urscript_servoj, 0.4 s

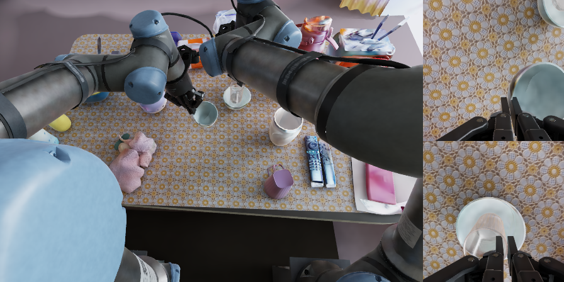R joints -60 -118 -91 -62 92 -20, 617 -68 101, -3 3 -100, 76 -65 -4, 7. L joints -90 -102 -113 -58 78 13, 493 91 111, -5 -21 -98, -23 -95 22, 5. Camera 79 -8 753, 43 5 -90, 4 -100 -3
servoj([-1.0439, -2.0629, -1.5807, -1.0809, 1.6095, -0.3563]) # right
rq_move(236) # right
servoj([-1.5678, -1.7754, -1.9735, -1.0162, 1.3609, 0.2252]) # left
rq_move(240) # left

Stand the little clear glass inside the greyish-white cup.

servoj([-1.0403, -1.9492, -1.4545, -1.3142, 1.5941, -0.3529]) # right
rq_move(255) # right
servoj([-1.5876, -1.7967, -1.9419, -1.0222, 1.3601, 0.2048]) # left
rq_move(255) # left
